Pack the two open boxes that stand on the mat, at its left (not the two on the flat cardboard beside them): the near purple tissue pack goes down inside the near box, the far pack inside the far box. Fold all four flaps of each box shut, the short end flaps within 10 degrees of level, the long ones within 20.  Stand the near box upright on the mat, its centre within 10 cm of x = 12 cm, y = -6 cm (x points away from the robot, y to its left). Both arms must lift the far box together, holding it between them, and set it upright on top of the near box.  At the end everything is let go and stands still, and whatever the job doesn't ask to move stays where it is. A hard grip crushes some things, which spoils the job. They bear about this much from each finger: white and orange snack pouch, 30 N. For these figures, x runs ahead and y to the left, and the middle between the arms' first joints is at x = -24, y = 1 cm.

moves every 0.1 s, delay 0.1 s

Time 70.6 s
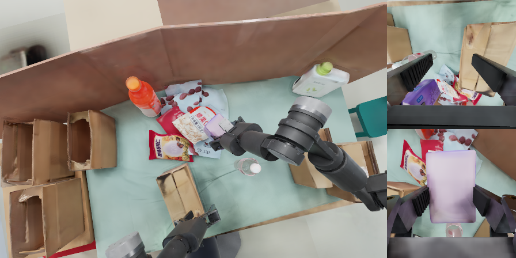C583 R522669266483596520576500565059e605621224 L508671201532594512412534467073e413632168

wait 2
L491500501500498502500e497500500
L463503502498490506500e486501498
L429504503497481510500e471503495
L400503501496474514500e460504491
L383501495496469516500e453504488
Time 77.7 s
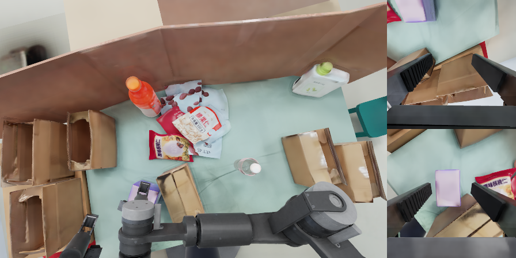C583 R452683210475597509531499595073e554614211 L419667190476597508468500405073e381633158

hold
R501499501497502501500e504504502
R502498505489507505500e515512505
R505496514481513509500e528523508
R512493530476519513500e540531509
R519489548474523516500e550535508
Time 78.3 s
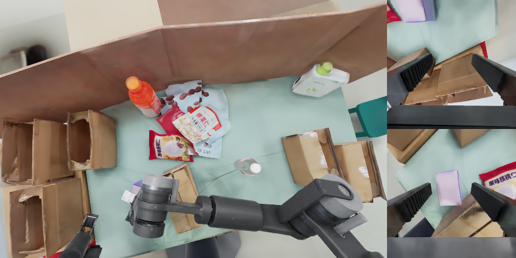C583 R453679215463592490544527585073e563620213 L419667190476597508468500405073e381633158

R530488565475525517500e555535505
R540488576479526516500e555531502
R547489577484524514500e551526500
R544491566489520511500e542519498
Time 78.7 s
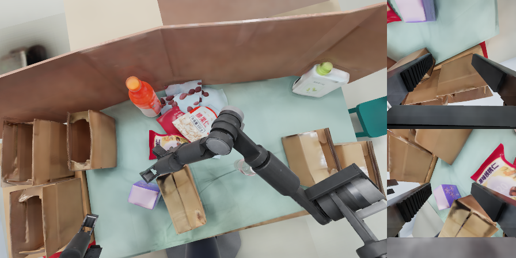C583 R467672243436574481558563552073e582632214 L419667190476597508468500405073e381633158

R531497541494513506500e527512498
R515500517498505502500e512505499
R504501503
hold
